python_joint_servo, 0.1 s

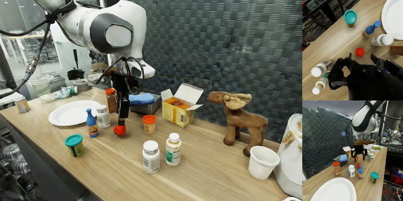R joints 1 25 4 -110 6 126 32, 576 68 76, -18 12 -98, 53 85 1, 72. Camera 317 -328 373, 65 62 -45, 68 -73 -2
arm.servo_j([0.012, 0.439, 0.064, -1.928, 0.103, 2.193, 0.566])
arm.gripper.move(0.072)

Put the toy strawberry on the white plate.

arm.servo_j([0.015, 0.467, 0.065, -1.926, 0.103, 2.217, 0.566])
